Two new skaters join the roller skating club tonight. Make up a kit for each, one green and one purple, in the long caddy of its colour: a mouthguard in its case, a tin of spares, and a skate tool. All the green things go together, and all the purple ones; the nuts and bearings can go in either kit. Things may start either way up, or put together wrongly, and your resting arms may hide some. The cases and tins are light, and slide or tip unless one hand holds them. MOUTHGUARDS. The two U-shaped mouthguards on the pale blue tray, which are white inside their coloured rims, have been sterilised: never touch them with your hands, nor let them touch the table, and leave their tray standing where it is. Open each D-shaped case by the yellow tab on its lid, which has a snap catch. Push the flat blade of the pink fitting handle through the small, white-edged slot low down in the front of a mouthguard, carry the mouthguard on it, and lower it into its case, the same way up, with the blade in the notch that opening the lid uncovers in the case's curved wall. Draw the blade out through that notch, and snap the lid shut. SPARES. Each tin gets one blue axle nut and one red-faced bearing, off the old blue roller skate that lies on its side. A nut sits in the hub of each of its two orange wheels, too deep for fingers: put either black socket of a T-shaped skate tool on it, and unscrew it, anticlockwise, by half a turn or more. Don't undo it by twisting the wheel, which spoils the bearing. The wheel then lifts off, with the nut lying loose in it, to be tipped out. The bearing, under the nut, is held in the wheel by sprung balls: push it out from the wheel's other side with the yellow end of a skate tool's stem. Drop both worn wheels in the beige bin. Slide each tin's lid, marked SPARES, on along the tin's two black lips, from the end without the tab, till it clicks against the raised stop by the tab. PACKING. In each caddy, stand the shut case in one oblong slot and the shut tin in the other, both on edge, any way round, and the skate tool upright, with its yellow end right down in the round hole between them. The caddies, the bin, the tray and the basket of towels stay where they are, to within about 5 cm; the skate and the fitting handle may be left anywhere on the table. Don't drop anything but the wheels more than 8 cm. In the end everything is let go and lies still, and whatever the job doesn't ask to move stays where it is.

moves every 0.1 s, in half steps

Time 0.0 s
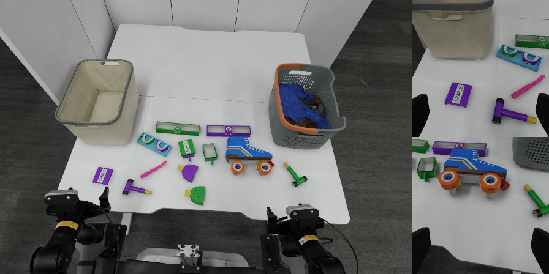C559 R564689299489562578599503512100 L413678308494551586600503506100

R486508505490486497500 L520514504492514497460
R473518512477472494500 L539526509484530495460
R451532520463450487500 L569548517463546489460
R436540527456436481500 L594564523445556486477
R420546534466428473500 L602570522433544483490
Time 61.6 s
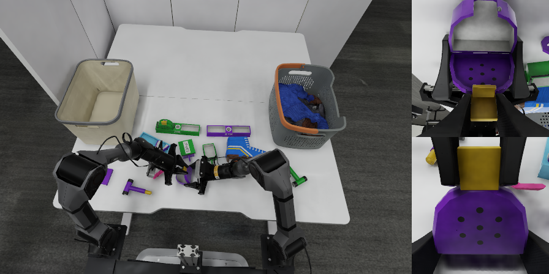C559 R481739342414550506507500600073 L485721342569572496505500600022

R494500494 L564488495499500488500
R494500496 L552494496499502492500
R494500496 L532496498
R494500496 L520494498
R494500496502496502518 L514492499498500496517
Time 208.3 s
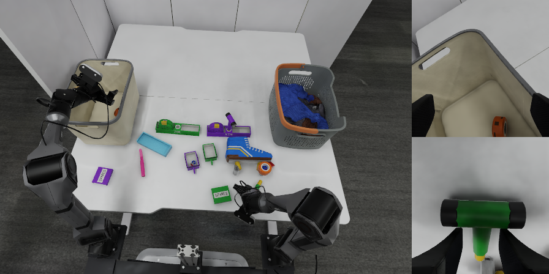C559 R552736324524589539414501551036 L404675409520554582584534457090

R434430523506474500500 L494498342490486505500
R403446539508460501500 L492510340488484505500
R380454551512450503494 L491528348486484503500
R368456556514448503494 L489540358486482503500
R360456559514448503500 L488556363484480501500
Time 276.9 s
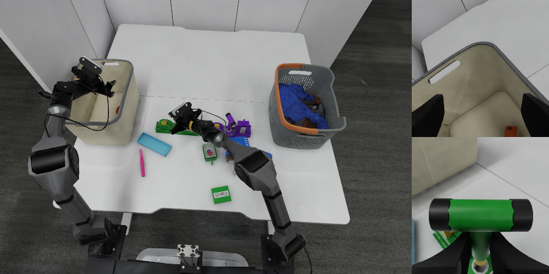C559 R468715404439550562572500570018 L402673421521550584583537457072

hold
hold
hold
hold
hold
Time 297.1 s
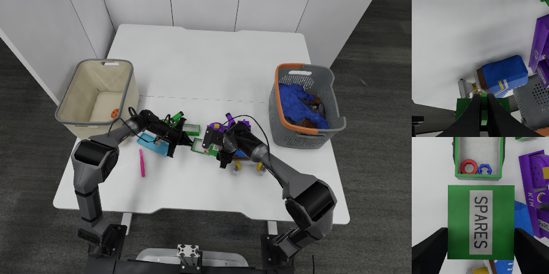C559 R519699355493596529526474593064 L488714368571570497528475593005

L500488504
L500492504
L500496502
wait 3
R496504504502500504490
R491506509502500506490
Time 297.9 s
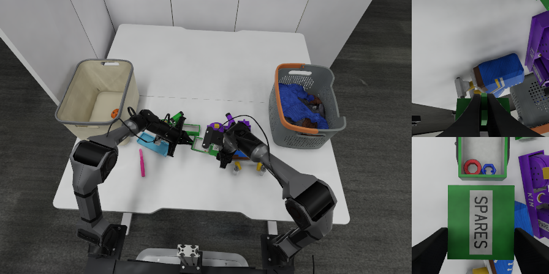C559 R519699355493595529526473593064 L488713369572569498527474593005

R481508511
R473510510
R479506508
R484500505
R492498503
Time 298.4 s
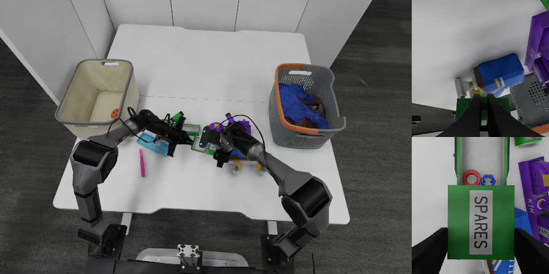C559 R516700356492595529526474593064 L488713369572569498527474593005

R494498502
R494498502
R494498502
R494498502
R496500500
hold
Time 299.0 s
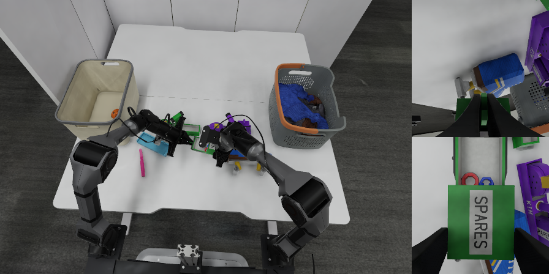C559 R516700357492595530526473593064 L488713369572569498527474593005

hold
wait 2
R502506500
R504512502
R506514502
R508518503
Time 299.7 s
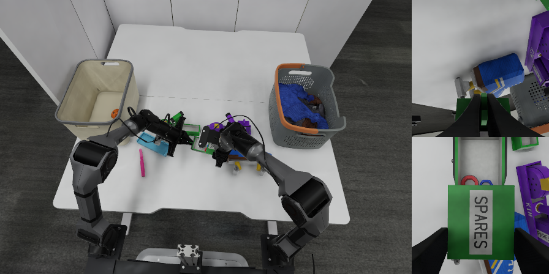C559 R515701357491595531526473593064 L488713369572569499527474593005

R508516505
R511512507
R510510501
R508510497
R506510494
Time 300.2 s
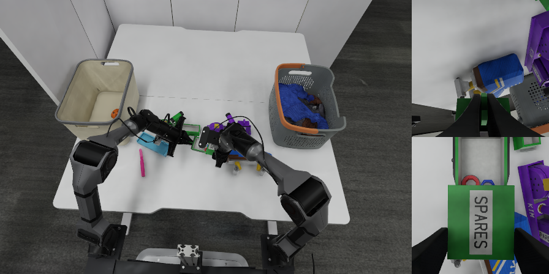C559 R515702357490595530527473593064 L488713369572569499527474593005

R505508492
R504506498
R506504502
R502504504498498500490
R496506506498498502490
R492506507500498506490
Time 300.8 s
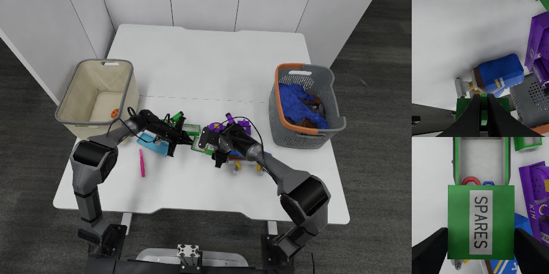C559 R514703358489595530527474593064 L488713369572569499527474593005

R488508507503496508490
R494506506
R502506504
R504506502
R504504502
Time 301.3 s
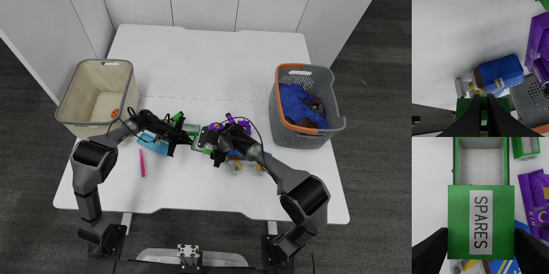C559 R513703358486594531527473593064 L488713369572569499527474593005

R506506500
R504504500
R504504500
R504502500
R504502500
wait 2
R504502500
hold
R496500500 L507494491498504496497
R488500501 L513490485498506494497
R478500506500500502490 L518486479495508492497
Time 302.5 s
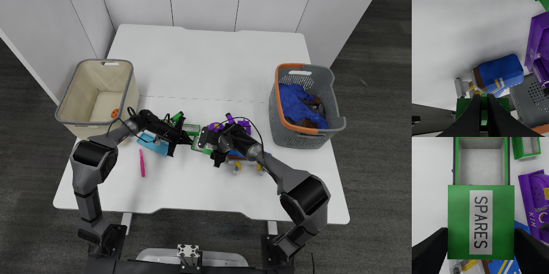C559 R512704359485594531527474593064 L488713369572569499527474593005

R467498509500498504490 L524482472493510490497
R461496511503498508490 L522482472493510492497
R457492513505498512490 L520484472493510492497
R455490517509498513490 L520486474493508492497
R448486522511498517490 L520486474494508494497
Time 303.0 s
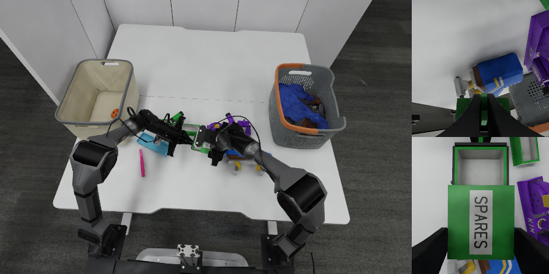C559 R510704360484594531526474593064 L488713369573569499526474593005

R444484522511498519490 L522486472494510494497
R440480523513498519490 L524484470493510492497
R432480523509500511490 L526484470493510492497
R423480522506502504490 L526484470493510492497
R426478524509502513490 L530484468493510492497
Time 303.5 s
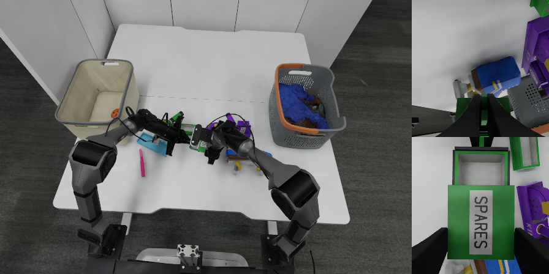C559 R506705362486594531524473593064 L487713369572569499526474593005

R428478524514500527490 L533482465493512492497
R439480521511500517490 L524488474496510494497
R439480521508502503490 L511496483496506498497
R440476527511502509490 L509494483496506498497
R440472525515500519490 L513494481498508496497
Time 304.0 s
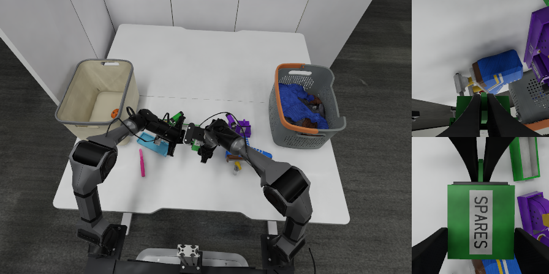C559 R501705363486594530525474593064 L488711369574568498526475593005

R444474522516500523490 L518494479498508496497
R446474522514500523490 L518494477498508498497
R447472520514500521490 L520494476496508498497
R447472520514500521490 L520494476496508496497
R461480513509500515490 L513500483498506500497
R477488508507500510490 L507504489500504502497
R490494501502502504490 L502508496502502504497
R502500496500502498490 L496512502502500506497
L496512502
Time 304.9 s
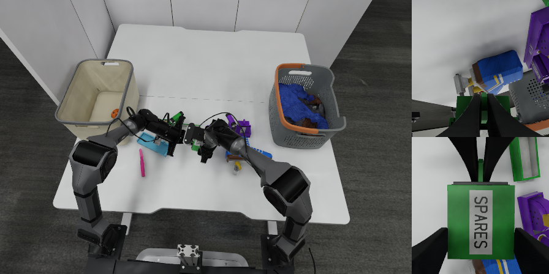C559 R501705363486594530526474593064 L488712369573568498526474593005

R498498498 L496510502
R496498498 L494510504
R494498498 L494510504
R494498498 L494510504
R496498498 L494510504
R496498498 L494510504
R496496500 L494508504
R496496500 L494508506
R496496502 L496506506
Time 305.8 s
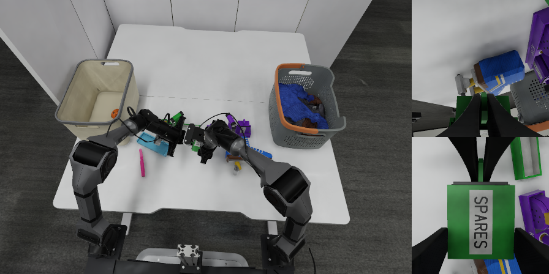C559 R501705362487594530526474593064 L488712368573568497527475593005

R496496502 L496506506
R496496502 L496506506
R496496500 L496506504
R496496500 L496506504
R496496500 L496504504
R496496500 L496504504
R496496500 L496504504
R496496500 L496504504
R498496500 L496502502
R498496500 L498502502
R498496500
R498496502
R498496500
R498496500
hold
R498498500500500502519
R498498500500500502519
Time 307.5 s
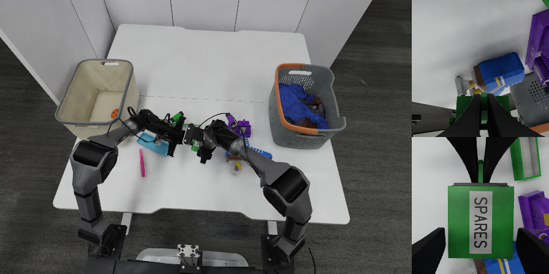C559 R501705362487594531526474593070 L488712368572569498527474593005

R500498500500500500512
R508506497 L502494498
R510508497 L502492498
R510506497 L502492498
R508506497 L502492498
R508506497 L502494498
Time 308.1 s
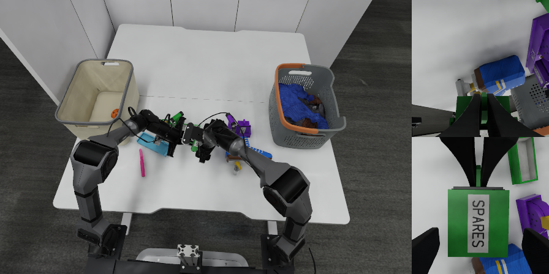C559 R500704363486594532526473593082 L488713369571570498527475593005

R506506496 L500494500
R504506498 L500496500
R504504498
R502504498
hold
